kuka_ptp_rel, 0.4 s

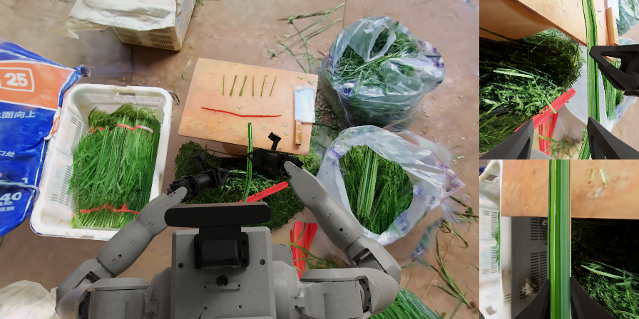R joints -2 -38 31 105 -101 -31 -26, 506 -98 73, 47 61 -64, -8 -69 -72, 16. L joints -2 39 -37 -117 95 27 -30, 426 16 101, 43 -65 -62, -7 -71 70, 47. Camera 40 -33 1367, 33 -1 -94, -5 -100 0

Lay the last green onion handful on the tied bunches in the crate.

R: PTP_REL {A1 -1.07, A2 2.03, A3 1.40, A4 -0.46, A5 0.77, A6 0.62, A7 -1.48}
R: GRIP(11.2)
L: PTP_REL {A1 -0.02, A2 -1.75, A3 -1.09, A4 0.18, A5 -0.57, A6 -0.55, A7 -0.54}
L: GRIP(47.7)
